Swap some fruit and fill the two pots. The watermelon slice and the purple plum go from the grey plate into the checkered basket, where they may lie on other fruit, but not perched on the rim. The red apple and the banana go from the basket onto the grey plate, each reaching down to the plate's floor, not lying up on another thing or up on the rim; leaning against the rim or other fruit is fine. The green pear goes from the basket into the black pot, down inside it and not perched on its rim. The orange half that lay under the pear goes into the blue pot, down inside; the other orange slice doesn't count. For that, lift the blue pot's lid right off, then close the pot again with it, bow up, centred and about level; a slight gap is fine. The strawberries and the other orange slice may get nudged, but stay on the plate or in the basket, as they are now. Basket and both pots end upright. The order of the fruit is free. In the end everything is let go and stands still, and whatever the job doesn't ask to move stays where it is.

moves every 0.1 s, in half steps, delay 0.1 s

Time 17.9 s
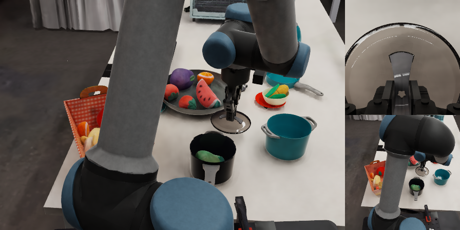C535 R540667490499600500465500406012

R500514500
R500530500
R500542500500500497490
R500550500
R500548500
R500544500
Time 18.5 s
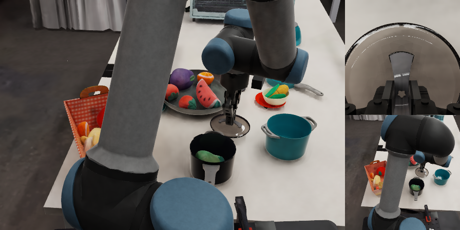C535 R540672491500600500465500406012

R501532499501500499518
R501522499500500500518
R501512499500500500518
R501506499500500500518
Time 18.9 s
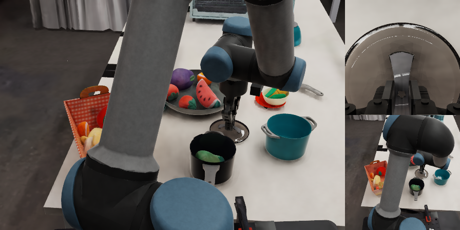C535 R540675491500600501465501406016

R503502500500500500513
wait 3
R501490501
R501480501
R498462504500498500500
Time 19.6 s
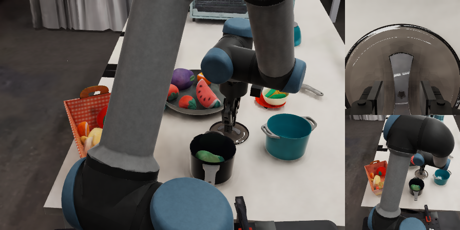C535 R540676490500600500465500406030

R498446507501494499500
R492430518501486499540
R487418528504478499540
R476412548504466499540
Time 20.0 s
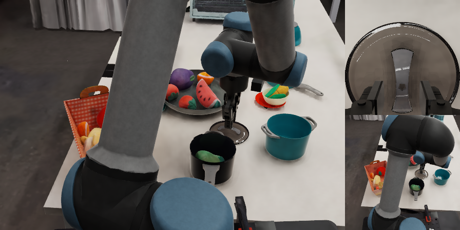C535 R539670491500600500468500405030

R466408565507456499540
R452416591510442499540
R441424611511430501531
R431436630513416499517
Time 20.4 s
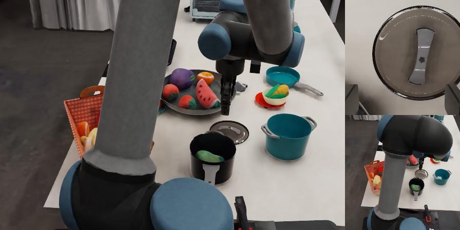C535 R535660499500600503487503401070

R423446643513408499515
R419454650513402499508
R416458652513398499500
R413460658514398501500
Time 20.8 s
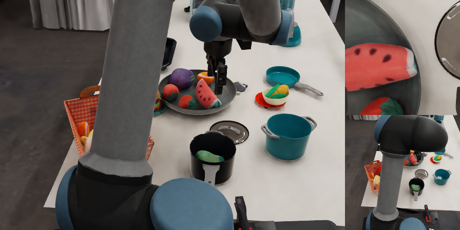C535 R527654517498600508525509404085

R409460663514398501500
R411464659513408499500
R414464651511420501500
R426470630508440501500
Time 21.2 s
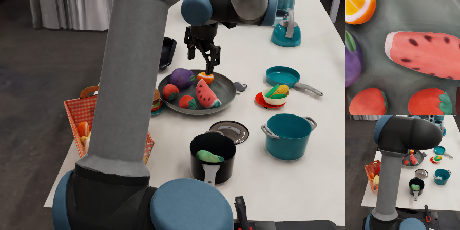C535 R517650536493599512561514422085

R435474611506458500500
R453482577503474500500
R467488548501486499500
R480494526500492500500
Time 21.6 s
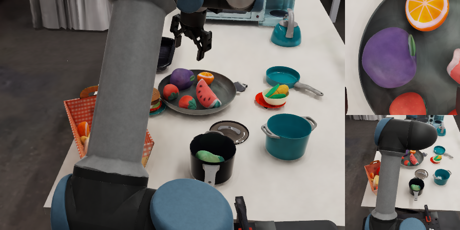C535 R510647548491599513573515434085

R489496512
R494498505
R494498502
R496498501
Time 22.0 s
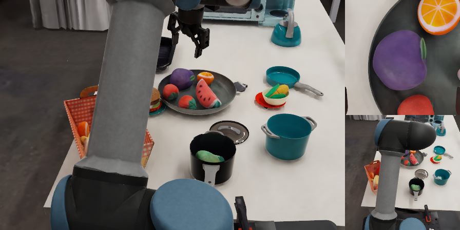C535 R509647550491599513574515435085

hold
hold
hold
hold
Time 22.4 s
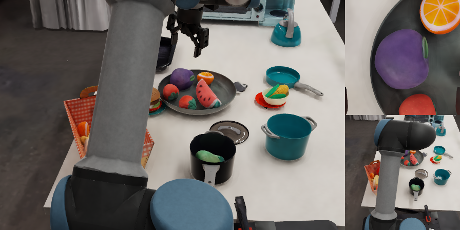C535 R509647550491599513574515435085

hold
R497522503
R495546507
R492578509499500499500
R489604512
R488614513
R491616514
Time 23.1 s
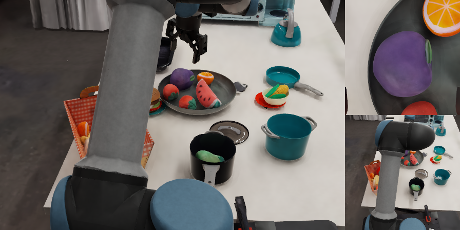C535 R508656551491599512575515435085

R492606512
R492596509
R494580508
R495564507
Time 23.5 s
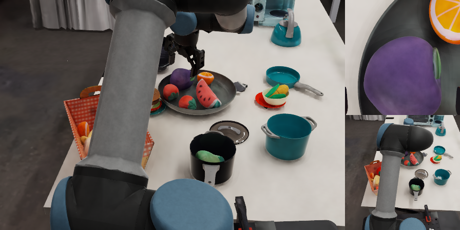C535 R506668553491599512575515435085

R498544504
R500528503
R500516503
R501508501
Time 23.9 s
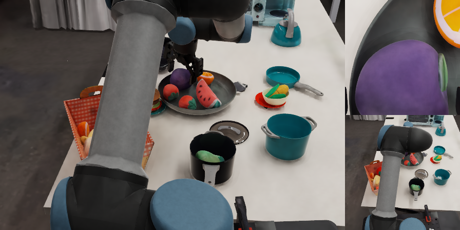C535 R506673553491599512575514435085

R501504501
hold
hold
hold
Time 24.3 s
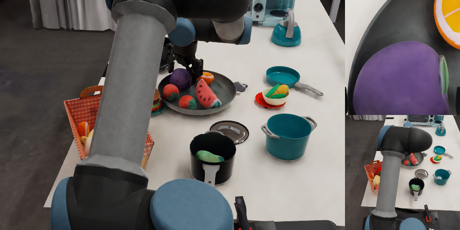C535 R506674553491599512575514435085

R501498501499500499460
R500498500499502499460
R500498500499502499460
hold
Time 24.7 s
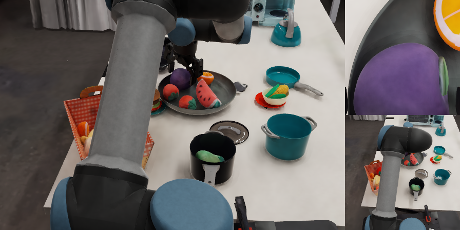C535 R506674553492599512574514435074

R499500499500500500460
R499502499500500500460
R499502499500500500460
R499502499500500500460
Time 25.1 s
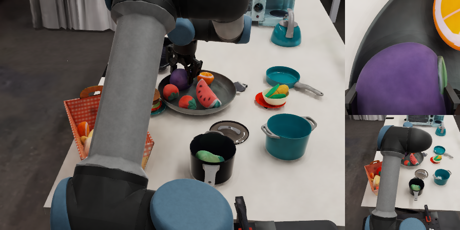C535 R506673553492599512574513434059

R500490500500500500460
R500478500
R500458500
R500438500
R500414500
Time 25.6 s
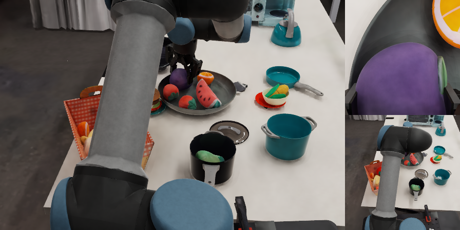C535 R506672553492599511574513434059

R500396497500500500490
R491380481499498501490
R485370465496498501490
R470376430494498502490
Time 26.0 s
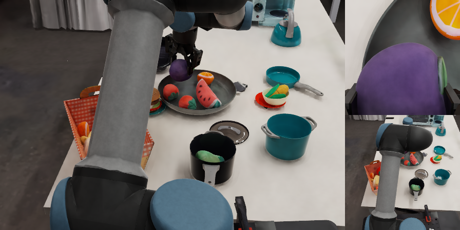C535 R506661551492599510574513434059

R457388397491498502490
R440416360491498502490
R429438333489498502490
R420456314487498503490
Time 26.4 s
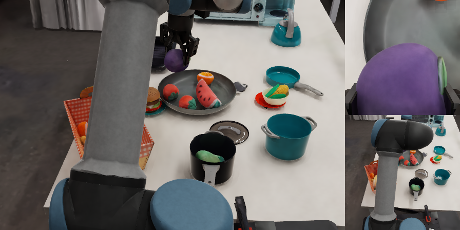C535 R500649538491599506575511434059

R416468302487498503490
R413474296486498505490
R412476292486498505490
R412478292484498503490
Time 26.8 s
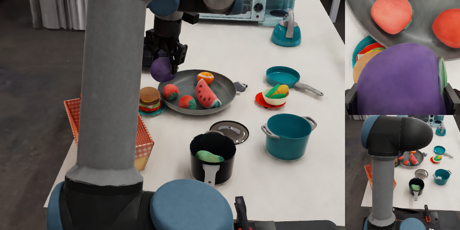C535 R490646514490599499575508434059

R412480289484498503490
R412480289487498503490
R412480289487498503490
R418482302490498504490
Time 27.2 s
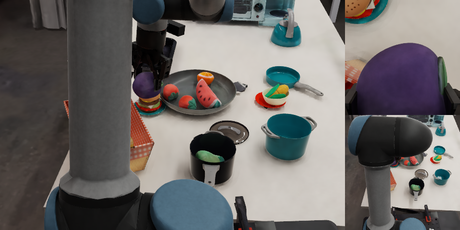C535 R479644489488599493576504435058

R422484315491498502490
R434486344493498501490
R446488369
R463490410
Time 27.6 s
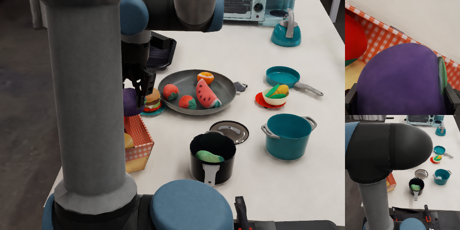C535 R470642468488599489576502435058

R476492443
R486494469
R492494485
R498496494
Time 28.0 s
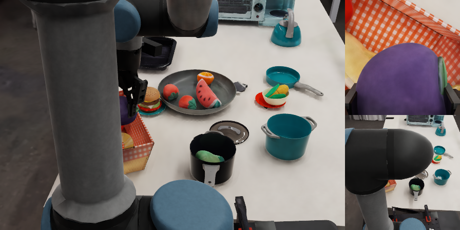C535 R467642461488599488576502435058

hold
R501498504
R502500506
R502500506
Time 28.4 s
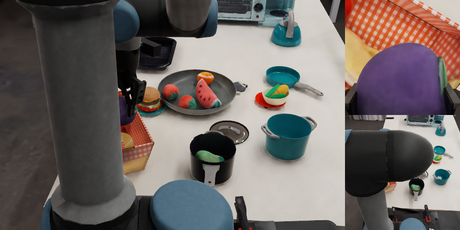C535 R467641460488599488576502435058

R502500506
R502500506
R501502504
hold
hold
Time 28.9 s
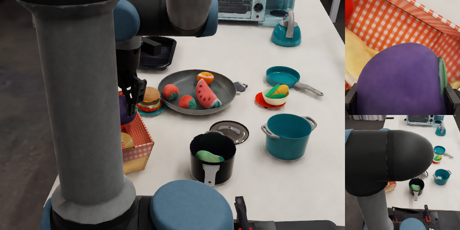C535 R467641461488599488576502435058

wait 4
R500522500
R500546500500502500490
R499578501501504499490
R499604501
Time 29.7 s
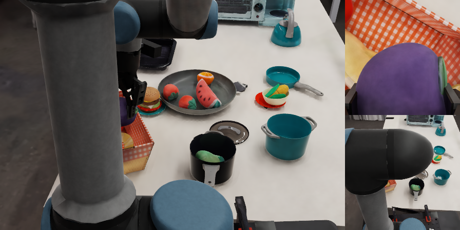C535 R467645461488599489576502435058

R499614501500504497490
R499616501
R499606499
R499596499
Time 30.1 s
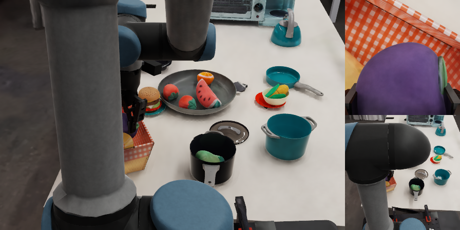C535 R467658462488599489575502434058

R499580496
R499566496
R499546496499502499521
R499530496500500500521
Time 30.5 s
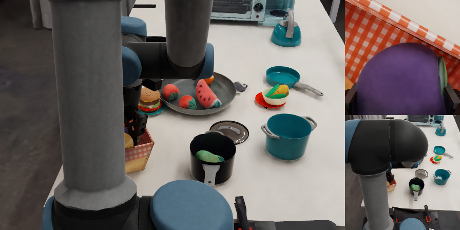C535 R467667462488599489575501434058

R499518496500500500521
R497510497500500500521
R497506497500500500519
R499504499
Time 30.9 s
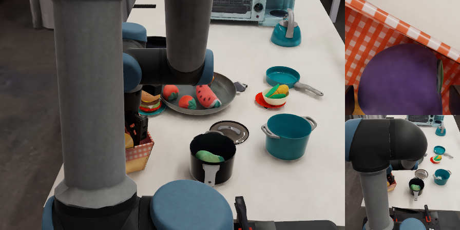C535 R467669462489599489575501434077

hold
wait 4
R500488500
R500478500
R500460500
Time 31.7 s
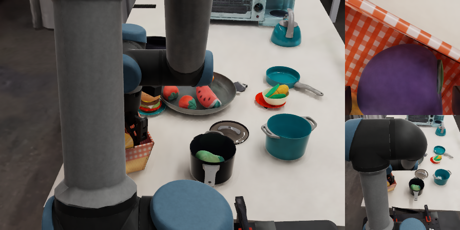C535 R467669462489599489575501434079

R500444503
R497426508503498500500
R494412514504496502500
R489414521518474508500
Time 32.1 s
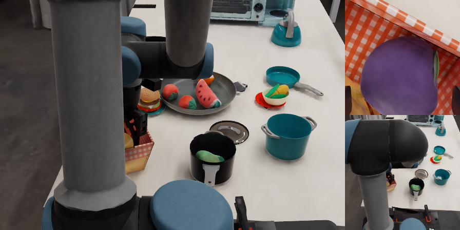C535 R467663462489599489575501434079

R486418526530454516500
R483430529543434521500
R483440532551422524500
R481448533556416527500
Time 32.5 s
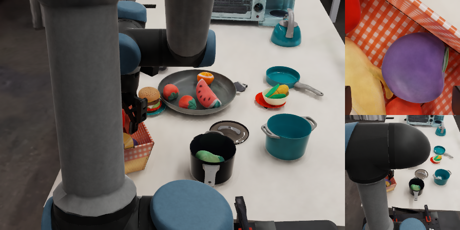C535 R465654464483599498586514451079

R479452537558414529500
R475458544551426524506
R470460551543436521506
R476470542530456513506
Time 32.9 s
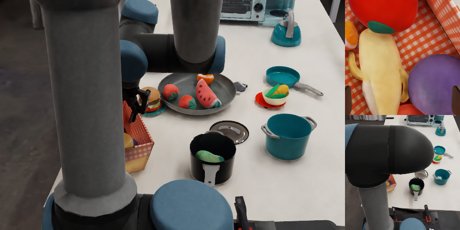C535 R462649469470595512594531487079

R483478532519474510506
R490486519511486504500
R496492511505494503500
R499494508
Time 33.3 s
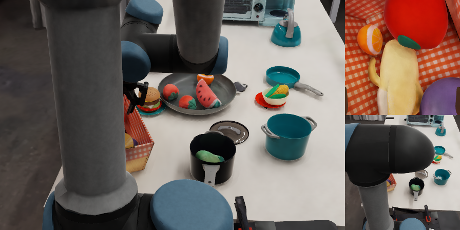C535 R460647472465593515594535499085

R502496506
R502496506
R503498503
hold
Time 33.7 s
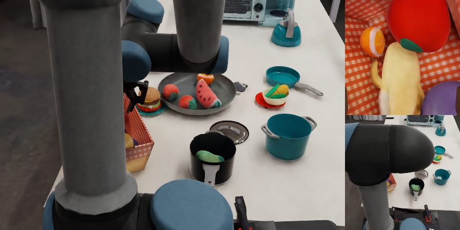C535 R460647473465592516593536500085

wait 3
R490522504
R481544509496500501500
R469576517493502504500
R459602520488502505500
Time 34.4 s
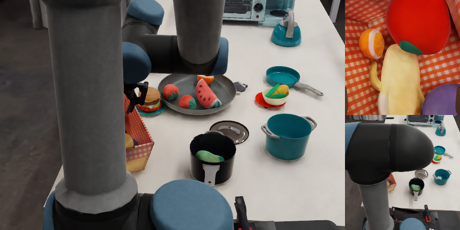C535 R459650474464592515593536500085

R455612521491502505500
R453614520493502504500
R455604516
R460594512
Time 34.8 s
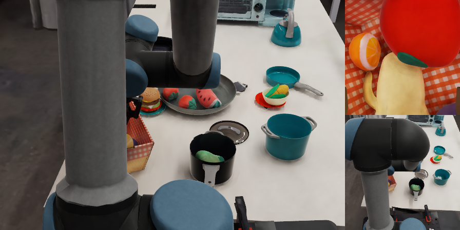C535 R454663476463592512593538498085

R465576509
R471562507
R480542504
R487528503
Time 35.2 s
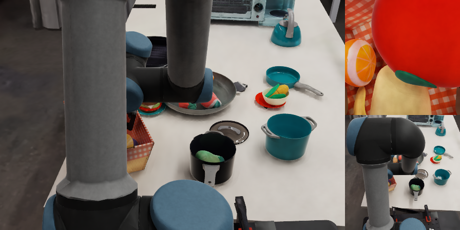C535 R450672477462592511592538497085

R493516501
R494508500
R497504500
hold
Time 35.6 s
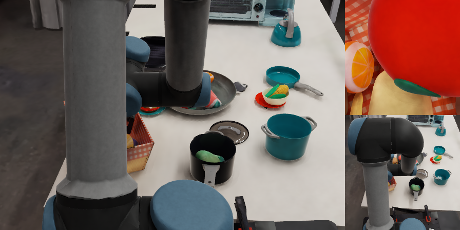C535 R449673478462592511592538497085

hold
R499500499500500500460
R499500499500500500460
R500500500500500500460
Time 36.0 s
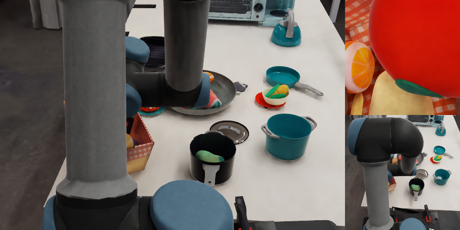C535 R449673478462592511592538497085

hold
R501500499500500500460
R501500499500500500460
R501500499500500500460
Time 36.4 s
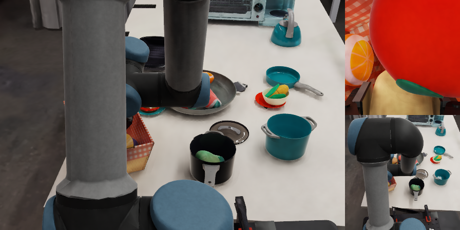C535 R449673478462592511592538497045

R500500500500500500460
R500500500500500500462
R500500500500500500462
R503488497500500500462
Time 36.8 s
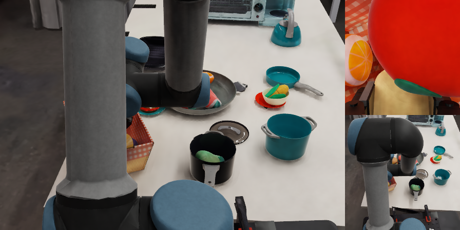C535 R449674478462592511592538497038

R503478495
R508460491
R509444486
R512424484
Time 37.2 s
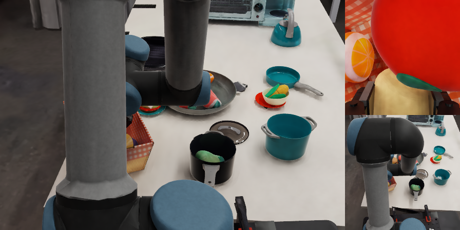C535 R449671477462592511592538497038

R514410480
R518390476
R520374471
R533360486501494501490
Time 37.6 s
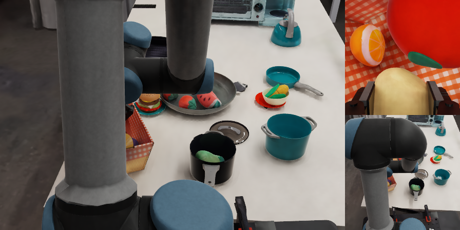C535 R451660474463592511592538497038

R545352503503488500490
R566378551506480500490
R585404596506474500490
R598444635508470501490
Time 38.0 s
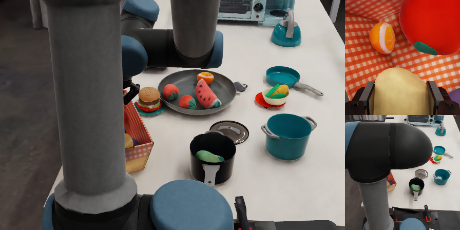C535 R457644476462592510592538503038

R605474664508466501490
R610498678508462501490
R612512687510460499490
R612520689510458499490
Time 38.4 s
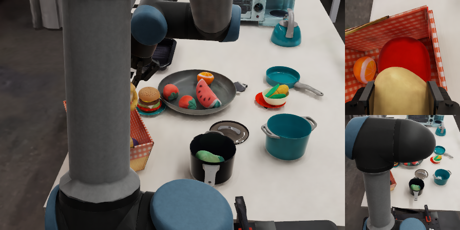C535 R470641496461592508591537517039

R612524692510458499490
R612526692510458499490
R612528692508460501490
R612528692508462501490
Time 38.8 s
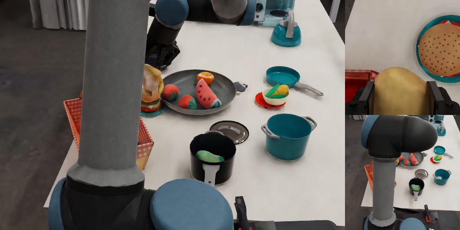C535 R483644519460592505587536535039

R612528692508464501490
R604534678507468499490
R598538665506472500490
R577546629504480499490
